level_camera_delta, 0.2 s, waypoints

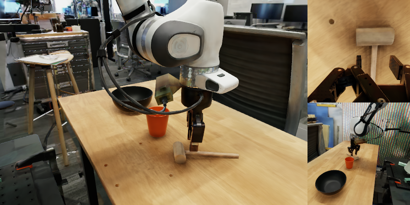R 105 331 485, 0 100 0, 4 0 100, 46. Camera 380, 0 40 92, 100 0 0

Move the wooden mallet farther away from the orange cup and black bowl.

R505524503500500500499
